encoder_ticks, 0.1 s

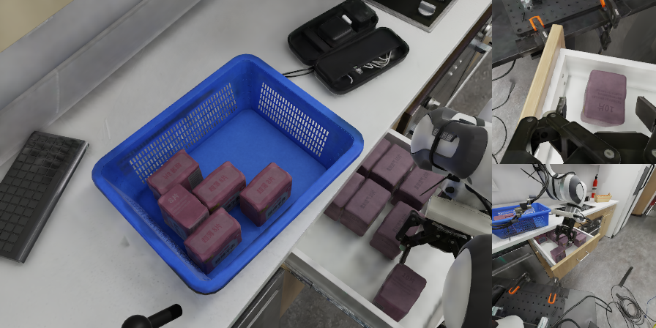R joints -6 25 -11 -117 11 104 2, 402 -88 -13, -57 28 -78, 43 90 1, 81. Camera 146 204 851, 49 5 -87, 3 -100 -4
1980,2338,1928,716,2169,3230,2071,81

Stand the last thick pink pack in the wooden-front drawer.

1942,2429,1932,798,2255,3172,2129,81
